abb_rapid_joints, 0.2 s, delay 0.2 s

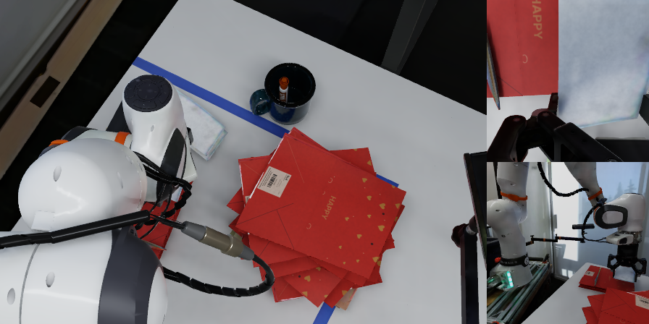R joints 8 14 -7 -137 2 153 105, 508 7 90, 2 0 -100, 96 -28 2, 82. Camera 50 -183 1251, 40 5 -91, 12 -99 0
MoveAbsJ [8.2,14.3,-7.1,-137.0,2.4,152.7,104.7], vmax, fine, tool0;
g_MoveTo 81.6;

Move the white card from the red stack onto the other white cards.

MoveAbsJ [6.8,23.4,-8.4,-121.2,4.8,144.5,109.3], vmax, fine, tool0;
g_MoveTo 41.1;
